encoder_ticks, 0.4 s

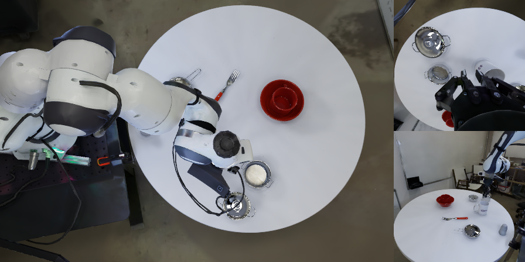R joints -17 33 -4 -124 8 158 -71, 518 -193 121, 1 2 -100, -70 72 1, 34. Camera 399 -397 1415, 5 25 -97, 98 -19 0
1859,2429,2005,634,2139,3846,1241,34

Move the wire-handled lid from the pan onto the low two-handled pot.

1960,2375,1976,540,2148,3883,1386,34
